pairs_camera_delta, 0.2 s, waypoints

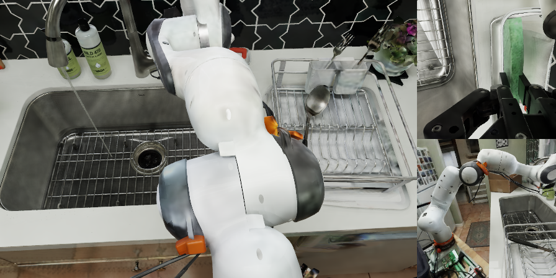R -14 -245 965, 2 23 97, 2 -97 23, 16. Camera 764, -1 -54 -84

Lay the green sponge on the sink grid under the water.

position x=+0 y=-1 z=+2 rotation rx=+0.4 ry=+0.0 rz=+0.0 grip=-8
